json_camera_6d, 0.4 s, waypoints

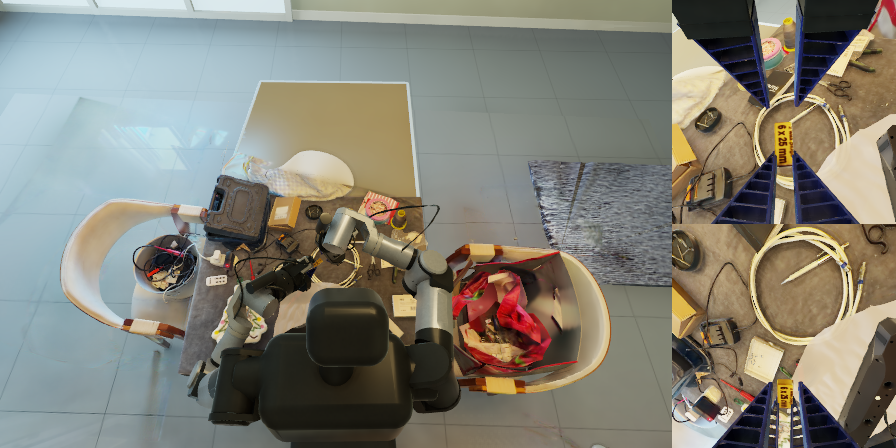R -37 113 1292, -14 29 95, 62 77 -15, 25. L -79 148 1306, 59 -28 76, 58 80 -16, 16. Camera 1401, -1 -47 -88
{"right": {"position": [-0.037, 0.113, 1.292], "rotation": [0.773, -0.566, 0.286, 0.619, 0.771, -0.150], "gripper": 0.025}, "left": {"position": [-0.079, 0.148, 1.306], "rotation": [0.559, -0.534, -0.634, 0.579, 0.799, -0.163], "gripper": 0.016}}

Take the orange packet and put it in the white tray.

{"right": {"position": [-0.036, 0.113, 1.292], "rotation": [0.773, -0.566, 0.287, 0.620, 0.770, -0.152], "gripper": 0.026}, "left": {"position": [-0.101, 0.160, 1.368], "rotation": [0.442, -0.824, -0.354, 0.790, 0.544, -0.283], "gripper": 0.000}}
